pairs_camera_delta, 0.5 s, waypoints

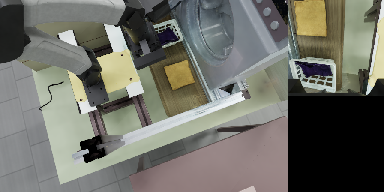R -4 -207 648, 21 15 97, -92 36 14, 44. Camera 718, 0 -20 -98

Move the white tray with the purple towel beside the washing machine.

position x=+8 y=-4 z=-11 rotation rx=+0.8 ry=+1.4 rz=-0.8 grip=+1
